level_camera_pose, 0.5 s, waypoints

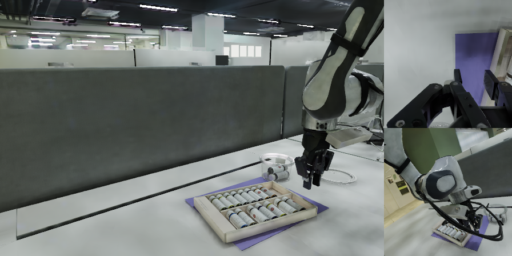R 344 329 677, 1 100 3, -88 2 -47, 30. Camera 393, 0 23 97, 100 2 0
R586582419501600503412502453030

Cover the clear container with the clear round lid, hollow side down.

R616582451500600500429500429030
